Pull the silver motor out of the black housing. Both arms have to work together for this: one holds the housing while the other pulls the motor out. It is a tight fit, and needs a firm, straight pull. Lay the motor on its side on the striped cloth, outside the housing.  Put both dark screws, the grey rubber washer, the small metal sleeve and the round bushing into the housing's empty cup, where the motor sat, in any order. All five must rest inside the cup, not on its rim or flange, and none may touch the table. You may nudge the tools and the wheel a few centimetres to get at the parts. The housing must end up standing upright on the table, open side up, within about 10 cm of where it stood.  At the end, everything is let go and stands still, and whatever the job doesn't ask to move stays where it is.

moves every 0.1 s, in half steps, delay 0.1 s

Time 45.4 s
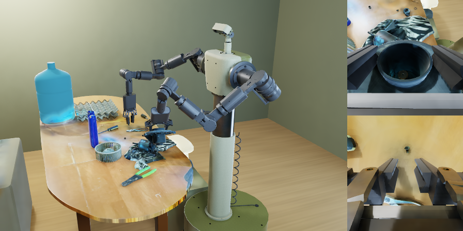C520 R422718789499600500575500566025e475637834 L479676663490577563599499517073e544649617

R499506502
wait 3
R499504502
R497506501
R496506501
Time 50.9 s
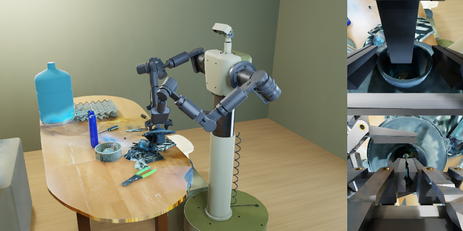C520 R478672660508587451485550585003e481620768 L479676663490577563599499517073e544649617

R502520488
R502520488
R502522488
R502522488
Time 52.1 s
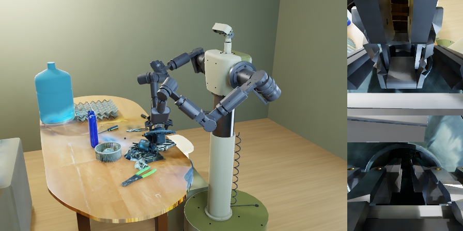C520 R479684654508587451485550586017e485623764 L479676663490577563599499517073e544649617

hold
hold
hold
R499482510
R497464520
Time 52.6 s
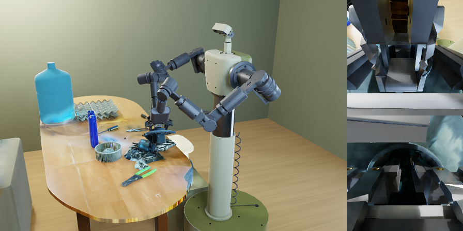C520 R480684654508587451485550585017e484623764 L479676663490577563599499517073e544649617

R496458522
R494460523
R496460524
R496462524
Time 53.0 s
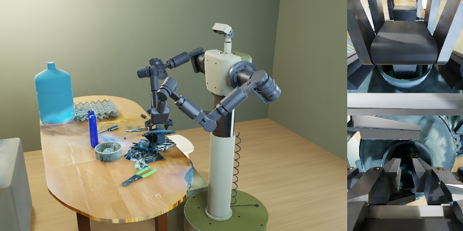C520 R479674659509587451485550585017e481619767 L479676663490577563599499517073e544649617

R486462527508502503505
R477460530516506504505
R474458531518508502500
R477458530516506504500
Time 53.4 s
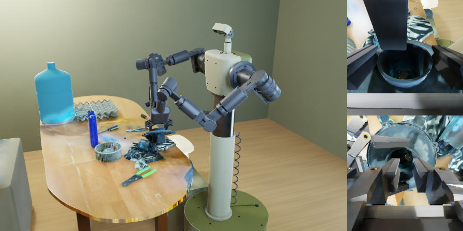C520 R475667665506590457487543589020e480613768 L479676663490577563599499517073e544649617

R488476515508502503500
R497494503
hold
hold
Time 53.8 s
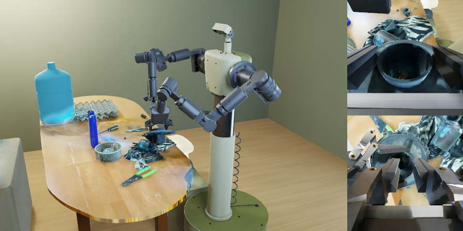C520 R473661668503592461488539591020e480607766 L479676663490577563599499517073e544649617

R470520519504502501500e495504507
R396572571513510505500e480520531
R325632645525516507500e465540562
R298670714535518508500e460552581
R384602639522512504500e477532551
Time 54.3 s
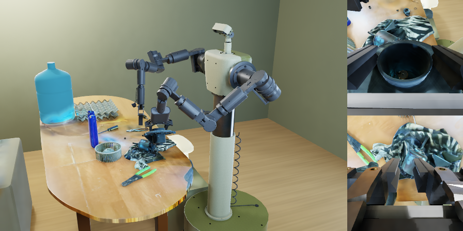C520 R447681690497597474493525596020e476612774 L479676663490577563599499517073e544649617

R407596653523510500500e482528549
R398620701530506500500e481536563
R425596673526508499500e487530555
R477534564511504500500e496510518
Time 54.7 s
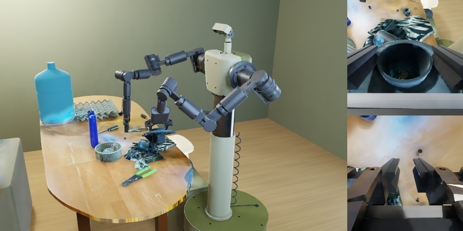C520 R424705728496600495500505600020e471619787 L479676663490577563599499517073e544649617

R497504509
hold
hold
hold
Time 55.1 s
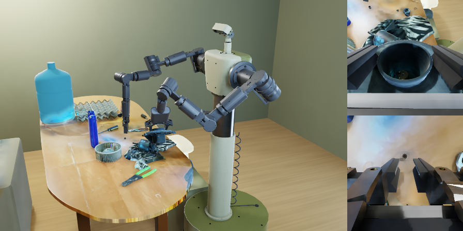C520 R423708732496600498501502600020e471621788 L479676663490577563599499517073e544649617

R493520495e505508491
R486558491e515520471
R489564494e516522472
R500536500e507514492
R500508500
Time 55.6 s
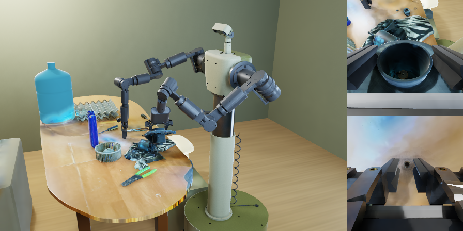C520 R421718731496600498501502600020e473623783 L479676663490577563599499517073e544649617

hold
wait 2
R500510500
R500520500
R500512500500500500480
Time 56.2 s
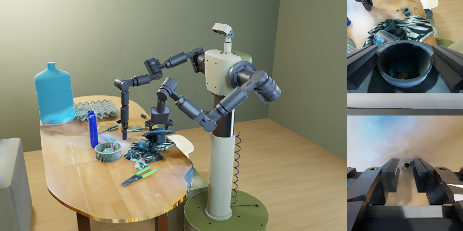C520 R420719731495600497501503600020e474624783 L479676663490577563599499517073e544649617

R500502500500500500480
R500500500500500500489
hold
hold
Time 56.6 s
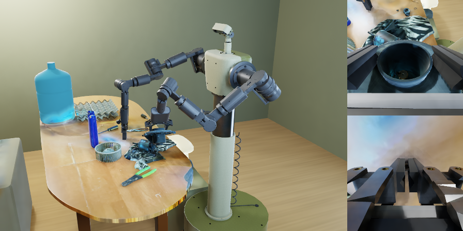C520 R420719731495600497501503600004e474624783 L479676663490577563599499517073e544649617

hold
R502486501
R502472501
R502456501484494496497
R504446501470488496497
R516426485468488495497
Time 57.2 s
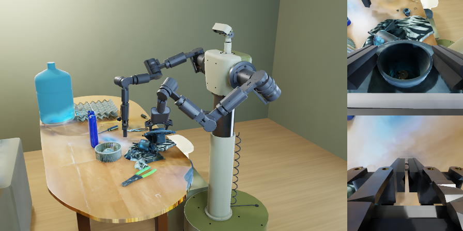C520 R421710729497599485495515599004e471626792 L479676663490577563599499517073e544649617

R531412467469490493497
R534406459468490495497
R537404456468488495497
R533404461470488496497
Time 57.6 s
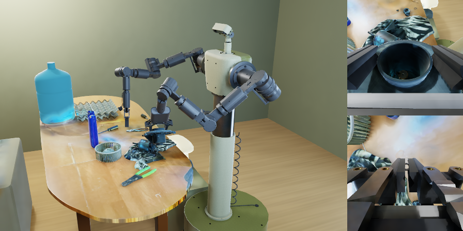C520 R427693722502594465489535593004e469627805 L479676663490577563599499517073e544649617

R534404459470488496497
R520446475482494496497
R506488496
hold
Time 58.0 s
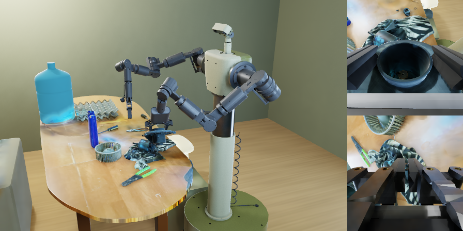C520 R433678716508586450485550585004e468627808 L479676663490577563599499517073e544649617

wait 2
R509500482e500500487
R535496438500496500497e503498456
R570488387501492503497e509494421
R603476350501490504497e518488392
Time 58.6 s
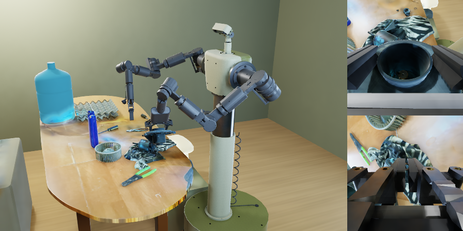C520 R438679708509587451484549586003e470627803 L479676663490577563599499517073e544649617

R628468331498486506497e529484377
R642464336497486508497e540480376
R640462359497488508497e544476390
R619466394497490508497e541478415
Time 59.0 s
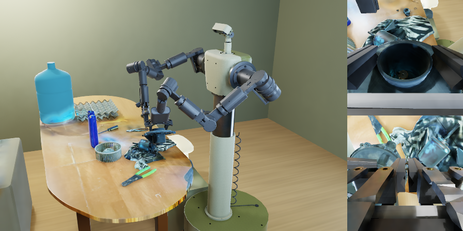C520 R465672674509587451475549583003e475624779 L479676663490577563599499517073e544649617

R575478438498494506497e527488448
R530492477e511496481
R506498496
hold
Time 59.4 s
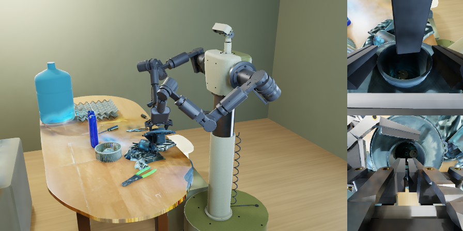C520 R479668663509587451470549582003e481621769 L479676663490577563599499517073e544649617

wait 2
R499508496
R501516492
R501518492
R501516490
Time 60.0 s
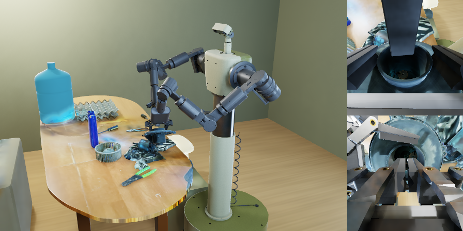C520 R478669662507587451471549582003e481621768 L479676663490577563599499517073e544649617

R501518490
R504520489
R502522488
R502522488
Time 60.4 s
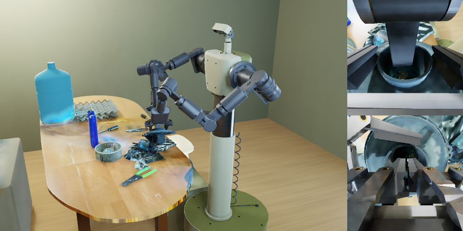C520 R478673660507587451471549582003e482623767 L479676663490577563599499517073e544649617

R502520488
R502520488e501496496
R503520486e501496496
R502520488
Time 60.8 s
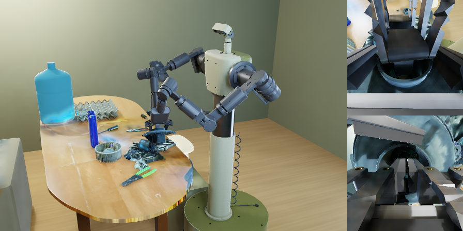C520 R479679657508587451471549582003e483624766 L479676663490577563599499517073e544649617

R504520489
R504522489
R503512492500498500516
R501502496500498500516
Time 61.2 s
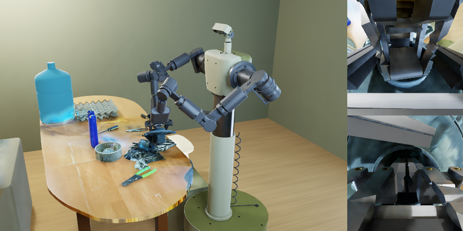C520 R479682655508587451471549582004e485624764 L479676663490577563599499517073e544649617

R500500500500500500514
hold
hold
hold
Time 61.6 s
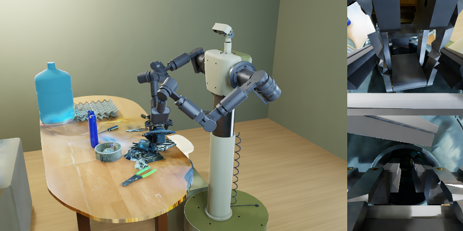C520 R479683655508587451470549582017e485624764 L478677663490577563599499517073e544649617

hold
R499482510
R497466520
R494460521
R494460523
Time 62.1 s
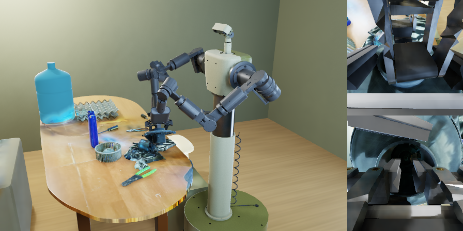C520 R480679657508587451470549582017e483623766 L478677663490577563599499517073e544649617

R496460524
R496460524
R492460529504506499507
R490460535511512498507
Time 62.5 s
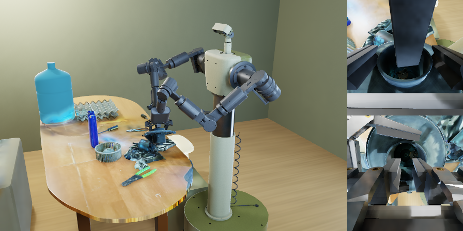C520 R479670662508587451471549582018e480620769 L478677663490577563599499517073e544649617

R489460536513514498505e489450502
R489460536513514500500e490450505
R492476523506506500500
R498494506
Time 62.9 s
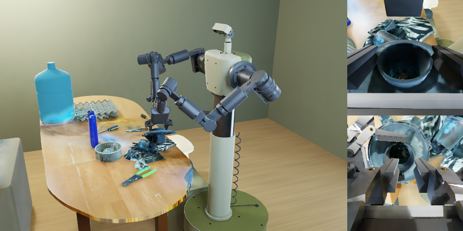C520 R477661669505591458479542588023e478612769 L478677663490577563599499517073e544649617

hold
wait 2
R480530531507508498500e493516514
R440604613523528495500e478556556
R412678709543550492500e468596601
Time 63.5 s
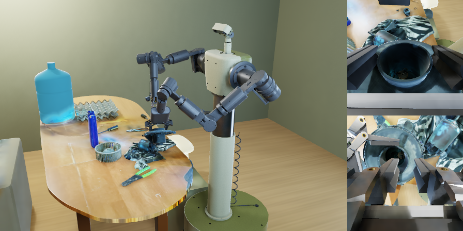C520 R473666676503592462485538591023e477614773 L478677663490577563599499517073e544649617

R423706768554558492500e478610626
R462622665531532496500e491566579
R484594645527524497500e500552570
R492584640526526499500e504548565
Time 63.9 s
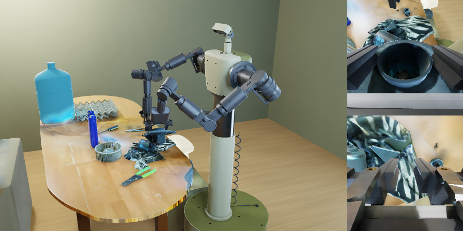C520 R460701721499600492520508598023e473632793 L478677663490577563599499517073e544649617

R497546580515514499500e502524535
R500506513
hold
hold
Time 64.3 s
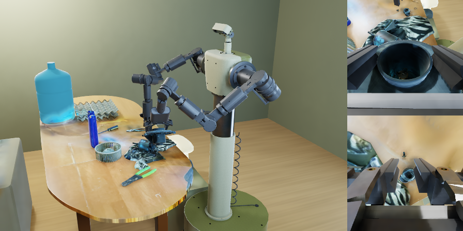C520 R460708733500600500526500596023e474637799 L478677663490577563599499517073e544649617

hold
R492522497500496500500e503506497
R475566498500488500500e510518497
R472574501500486500500e511522498
R488538504e507512498
R499508502
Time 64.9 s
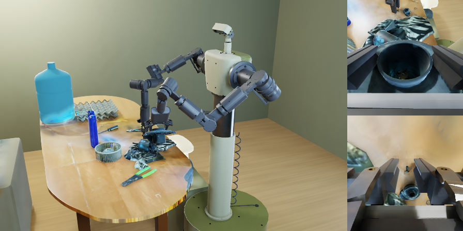C520 R455719733500600500519500598023e475639799 L478677663490577563599499517073e544649617

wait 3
R500502500
R500506500
R500506500
R500506500
R499504502500500500477
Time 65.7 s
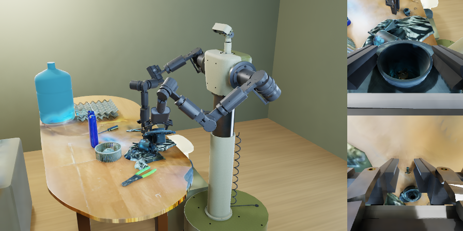C520 R455720732500600500519500598023e475639799 L478677663490577563599499517073e544649617

R497502501500500500477
R500502500500500500488
hold
hold
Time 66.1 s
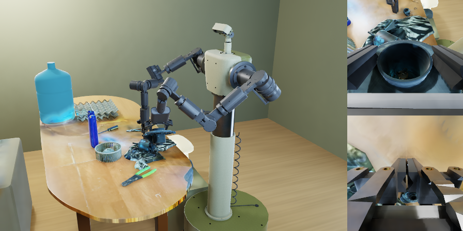C520 R455720732500600499519501598002e475639799 L478677663490577563599499517073e544649617

hold
R499486502
R500472500
R499456497487492500499
R499444497474482501499
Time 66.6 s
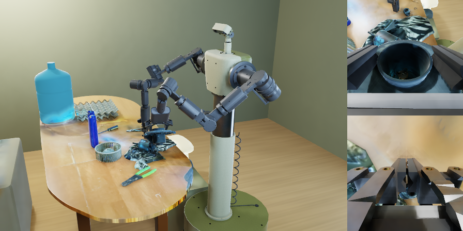C520 R456717732501600498517502598002e474639801 L478677663490577563599499517073e544649617

R501436496474484501499
R504430489479486499499
R503428486481486500499
R504428484478488501499
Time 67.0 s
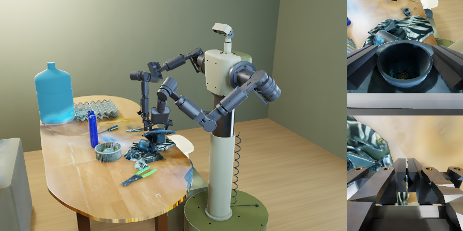C520 R456702730502598480505520598002e472636812 L478677663490577563599499517073e544649617

R505428485478486501499
R505428487478486501499
R501458492489494500499
R501490498
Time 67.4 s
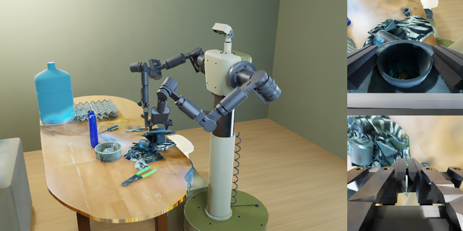C520 R456687727503594466496534594002e471633818 L478677663490577563599499517073e544649617

R500500500
hold
hold
R502496484498498499499e500500489
R503484439494498500499e498500457
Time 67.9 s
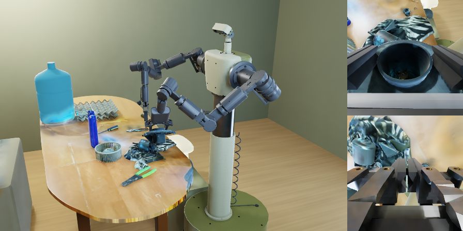C520 R457687726504594466496534594002e471633815 L478677663490577563599499517073e544649617

R506468389487498500499e500496417
R519454347485494501499e504490387
R539448325485492501499e515480363
R560444322485490501499e527474359
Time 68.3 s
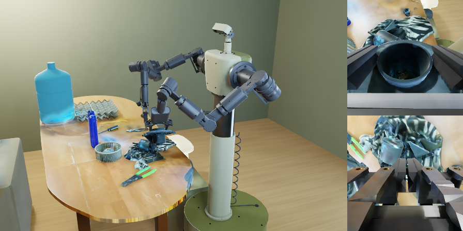C520 R459680701504591458494542590002e472631799 L478677663490577563599499517073e544649617

R571446337489488500499e539470367
R581454357492488499499e545468380
R575466393494492500499e540474412
R549480439497494501499e526484450
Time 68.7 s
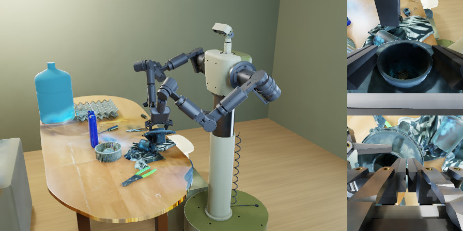C520 R475669669508587451487549586002e479625773 L478677663490577563599499517073e544649617

R519494477e511494481
R504500495
R500500500
hold
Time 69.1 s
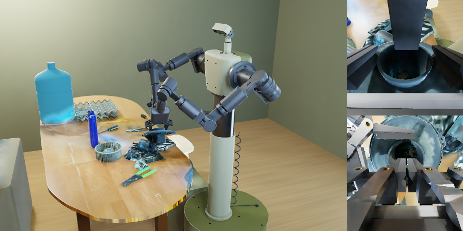C520 R479668663509587451485550585002e482623767 L478677663490577563599499517073e544649617

hold
R500510494
R502520488
R503522486
R504520484
R503522486
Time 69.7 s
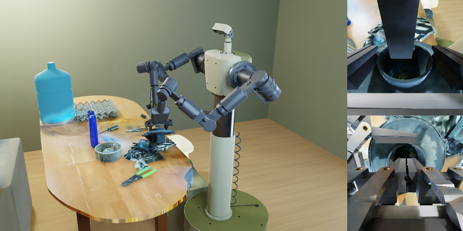C520 R478670661508587451485550585002e483624766 L478677663490577563599499517073e544649617

R502522488
R502522488
R502520488
R502520488e500496500
